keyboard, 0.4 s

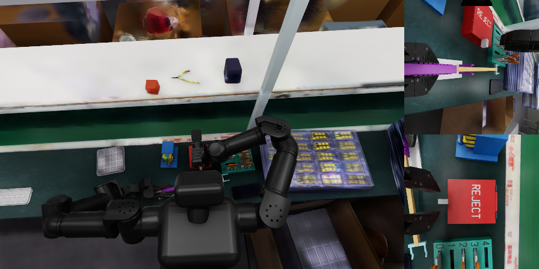R -27 1155 424, -1 99 13, 100 0 7, 37. L -185 1246 311, 82 54 18, 22 0 -98, 20. Camera 1274, -1 89 46, 100 2 0

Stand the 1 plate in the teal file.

R> d9 r13 w18 i4 q5 j2 L> r23 x20
